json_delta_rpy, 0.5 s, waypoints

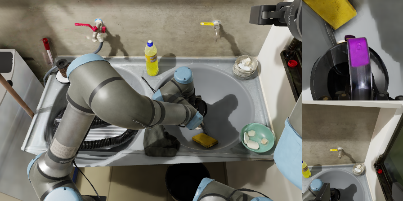R 260 -229 729, 80 -18 -57, -14 -98 11, 87. L 550 -122 -41, 10 -14 -98, -5 99 -15, 28. Camera -109 -12 996, 55 7 -83, 6 -100 -5

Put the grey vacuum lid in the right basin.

{"left": {"position": {"x": 0.2, "y": -0.3, "z": -35.5}, "grip": 0.00}}
